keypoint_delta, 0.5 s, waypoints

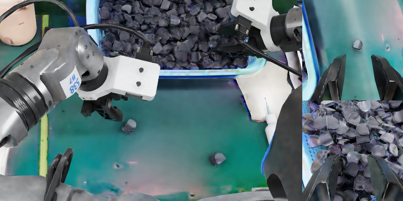R 238 633 364, -63 75 18, 28 1 96, 33. L 69 627 228, 49 87 -10, -17 -2 -99, 32. Camera 718, 17 92 35, 98 -18 0

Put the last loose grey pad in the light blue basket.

R505476499498500495500500504 L500500500499500496501500505
